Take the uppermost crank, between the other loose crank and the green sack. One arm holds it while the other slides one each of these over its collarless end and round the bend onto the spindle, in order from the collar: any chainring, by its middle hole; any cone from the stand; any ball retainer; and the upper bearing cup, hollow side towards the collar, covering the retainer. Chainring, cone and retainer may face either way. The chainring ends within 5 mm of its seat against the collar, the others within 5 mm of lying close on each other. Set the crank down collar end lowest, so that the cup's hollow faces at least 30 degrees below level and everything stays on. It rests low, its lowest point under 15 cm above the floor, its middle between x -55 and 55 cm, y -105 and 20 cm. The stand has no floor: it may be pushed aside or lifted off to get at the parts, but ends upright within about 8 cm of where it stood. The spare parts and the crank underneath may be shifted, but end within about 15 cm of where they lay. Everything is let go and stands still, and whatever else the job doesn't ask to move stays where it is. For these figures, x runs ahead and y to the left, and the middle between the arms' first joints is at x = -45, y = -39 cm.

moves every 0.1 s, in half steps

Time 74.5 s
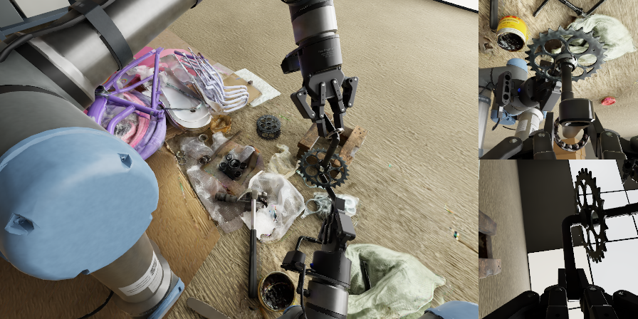C555 R555616306528486595505401484013 L544582327525576440594495533034

L500498492568496525490
L500500494571496525490
L500500494571496525490
L502502496571496525490
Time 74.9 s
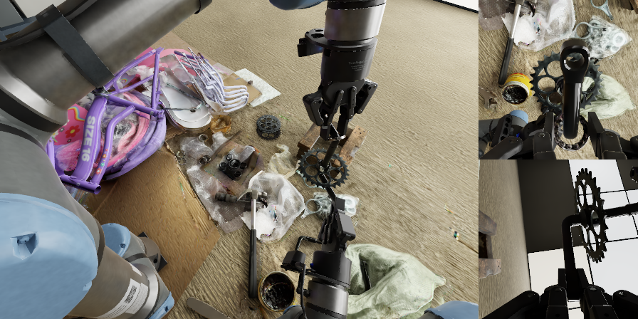C555 R555616306528486595505401484013 L544582326512597480594495533034

L502502496571496525490
L500504497571496525490
L500502497571496525490
L500506497565496522490
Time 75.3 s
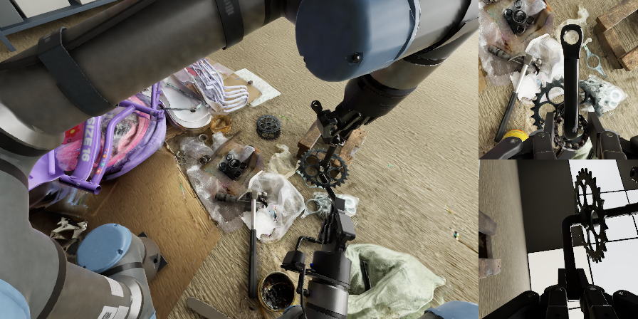C555 R555616306528486595505401484013 L544583326496597525594495534034

L501512499558496520490
L501526499535498512490
L504536499517500507490
L503550500
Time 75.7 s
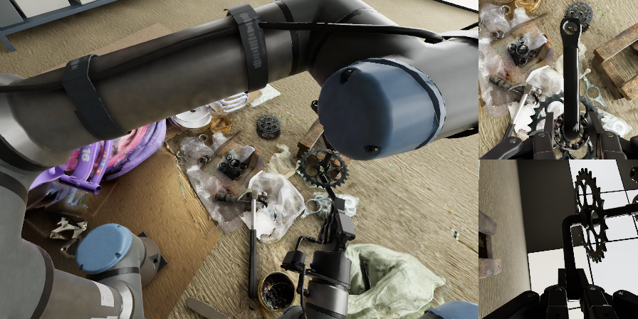C555 R555616306528486595505401484013 L545588325489589544594495534034

L503554500
L501556499
L501552499
L501540499
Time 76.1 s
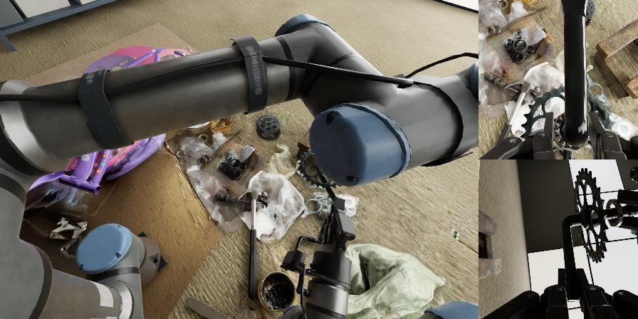C555 R555616306528486595505401484013 L545597325488589545594495534034

L500532500
L500518500
L500514500
L500504500
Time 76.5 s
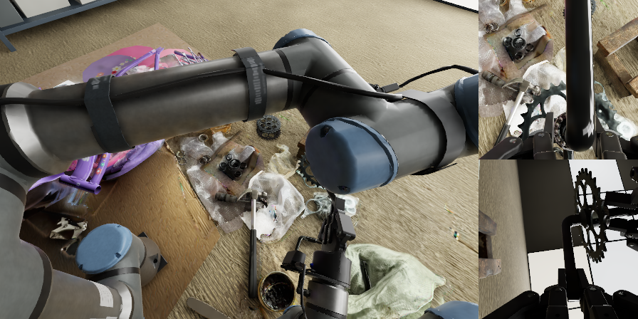C555 R555616306528486595505401484013 L545601325489589545594495534034

hold
L500502500501500501514
L500502500501500501510
L500502500500500500510
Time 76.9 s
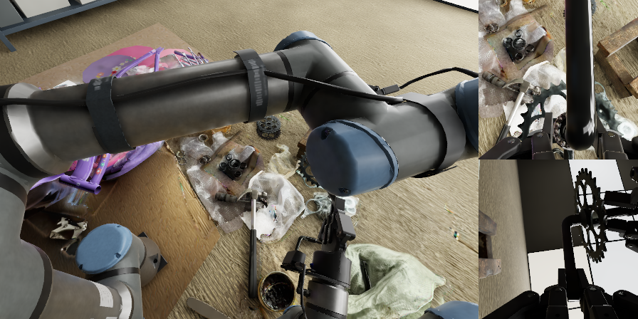C555 R555616306528486595505401484013 L545601325488588545594495533041

L500500500500500500507
hold
hold
hold
